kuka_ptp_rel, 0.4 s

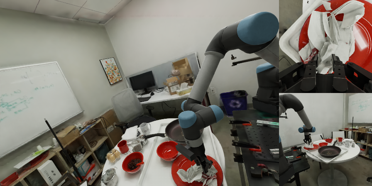R joints -174 -44 92 -138 -90 -14, 646 209 84, 0 0 -100, 35 -94 0, 26. Camera 795 666 650, 2 -98 -21, -93 6 -35

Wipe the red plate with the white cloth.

PTP_REL {A1 -3.52, A2 -0.90, A3 2.06, A4 -1.14, A5 -0.01, A6 -3.52}
GRIP(0.3)
